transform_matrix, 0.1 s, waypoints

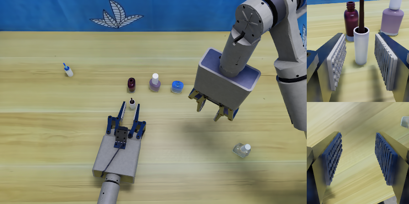R 464 -195 156, -6 -3 -100, -54 -84 6, 35. L 505 -7 38, 93 -16 -33, -17 -98 0, 29. Camera 271 -55 777, 33 -2 -95, -1 -100 2
right matrix: 0.842 -0.536 -0.059 0.464 -0.538 -0.843 -0.030 -0.195 -0.034 0.057 -0.998 0.156; gripper: 0.035
left matrix: 0.324 -0.174 0.930 0.505 -0.054 -0.985 -0.165 -0.007 0.944 0.003 -0.329 0.038; gripper: 0.029

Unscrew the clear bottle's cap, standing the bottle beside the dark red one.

right matrix: 0.542 -0.834 -0.101 0.470 -0.840 -0.540 -0.047 -0.202 -0.015 0.111 -0.994 0.133; gripper: 0.036
left matrix: 0.320 -0.180 0.930 0.481 -0.065 -0.984 -0.168 -0.003 0.945 -0.007 -0.326 0.045; gripper: 0.031
